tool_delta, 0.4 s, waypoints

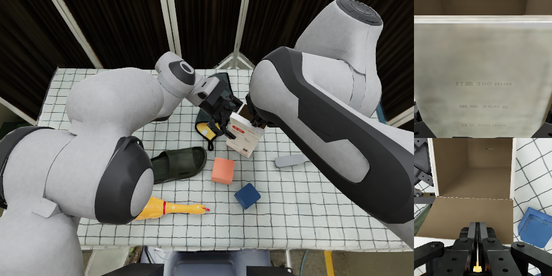R 132 547 267, -24 97 -4, 81 17 -56, 1. L 113 715 331, 76 43 -49, -54 0 -84, 81. Camera 824, 0 93 38, 100 0 0

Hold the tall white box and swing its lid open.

R526597476487513499499 L511501493500500500489
